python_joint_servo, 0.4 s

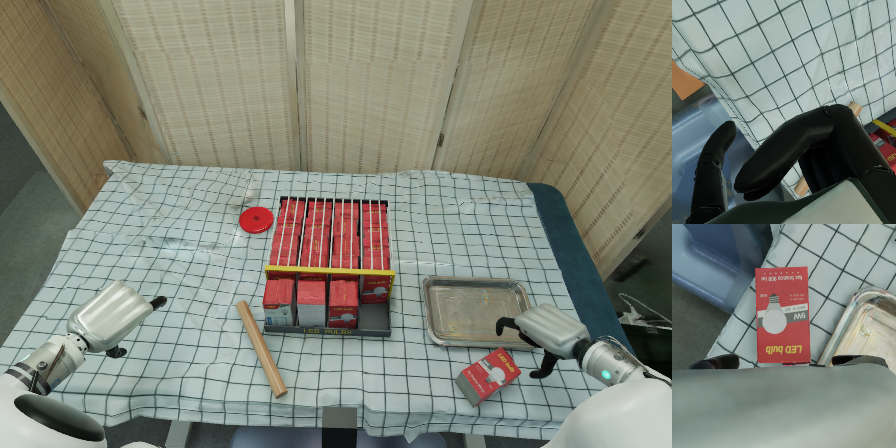R joints 26 -61 -17 -88 -95 67 -1, 277 -352 97, -15 34 -93, 89 46 3, 82, tips -15 78 134, -25 149 140, -30 84 91, -39 83 66, -55 82 58. L joints -28 -60 30 -103 89 93 38, 281 357 168, 21 -7 -98, 84 -49 22, 88, tips 2 72 139, 14 150 148, 20 81 84, 34 84 73, 49 86 63. Camera -44 12 827, 66 -1 -75, 1 -100 2
right.servo_j([0.457, -1.065, -0.289, -1.540, -1.665, 1.161, -0.021])
right.gripper.move(0.082)
right.move_thumb(-0.015, 0.078, 0.134)
right.move_index(-0.025, 0.149, 0.140)
right.move_middle(-0.030, 0.084, 0.091)
right.move_ring(-0.039, 0.083, 0.066)
right.move_little(-0.055, 0.082, 0.058)
left.servo_j([-0.480, -1.042, 0.531, -1.796, 1.559, 1.618, 0.662])
left.gripper.move(0.088)
left.move_thumb(0.002, 0.072, 0.139)
left.move_index(0.014, 0.150, 0.148)
left.move_middle(0.020, 0.081, 0.084)
left.move_ring(0.034, 0.084, 0.073)
left.move_little(0.049, 0.086, 0.063)

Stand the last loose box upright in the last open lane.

right.servo_j([0.502, -1.076, -0.322, -1.409, -1.744, 1.168, 0.180])
right.gripper.move(0.089)
left.gripper.move(0.089)
